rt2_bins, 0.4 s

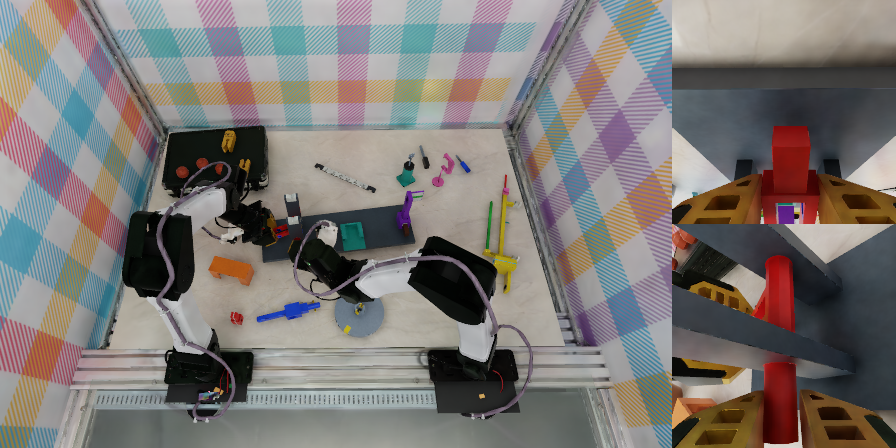R 282 104 72, 67 55 -49, 9 -73 -68, 16. L 337 175 49, 6 -52 -85, 99 13 0, 26. Camera -163 1 960, 50 1 -87, -1 -100 -1

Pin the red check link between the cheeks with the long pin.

0 127 128 128 126 129 128 166 128 128 128 128 128 128 255
